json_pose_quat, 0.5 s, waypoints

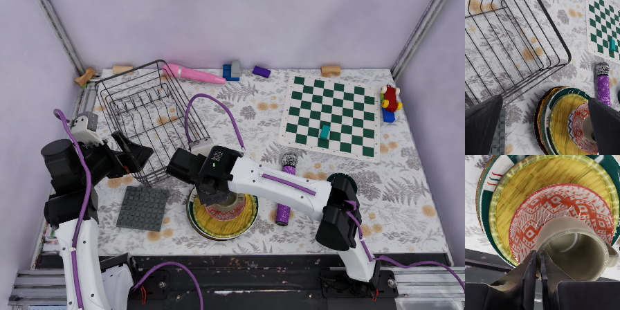R 196 82 142, 38 7 -92, 31 -95 5, 6. L 268 274 253, 85 -39 -34, -17 -83 54, 85. Camera -161 46 979, 50 -1 -87, -1 -100 1
{"right": {"position": [0.196, 0.082, 0.142], "rotation": [0.005, -0.967, -0.161, -0.198], "gripper": 0.006}, "left": {"position": [0.268, 0.274, 0.253], "rotation": [0.285, 0.816, 0.071, 0.498], "gripper": 0.085}}

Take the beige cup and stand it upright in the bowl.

{"right": {"position": [0.196, 0.086, 0.143], "rotation": [0.009, -0.967, -0.159, -0.199], "gripper": 0.000}, "left": {"position": [0.268, 0.274, 0.252], "rotation": [0.285, 0.816, 0.072, 0.497], "gripper": 0.086}}
